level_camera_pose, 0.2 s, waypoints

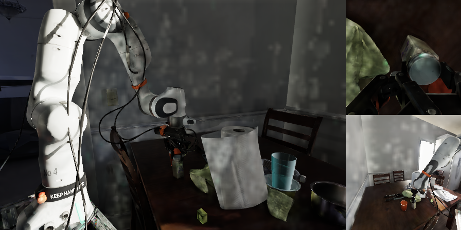R 13 399 846, 0 100 1, -86 0 51, 50. Camera 497, 0 21 98, 100 2 0
R503600462500600501414500551050

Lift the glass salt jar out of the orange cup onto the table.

R502600461500600500414500551088
